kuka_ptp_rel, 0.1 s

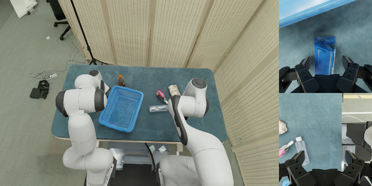R joints 0 -40 -1 -154 -1 112 44, 326 -260 304, -3 -1 -100, -100 -1 3, 85. L joints 2 26 7 -128 -7 153 89, 530 339 25, -1 0 -100, -87 49 1, 69. Camera -88 -5 1255, 48 2 -88, 8 -100 2

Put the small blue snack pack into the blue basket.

L: PTP_REL {A1 0.11, A2 -0.06, A3 -0.09, A4 0.01, A5 0.00, A6 -0.08, A7 0.02}
L: GRIP(27.3)
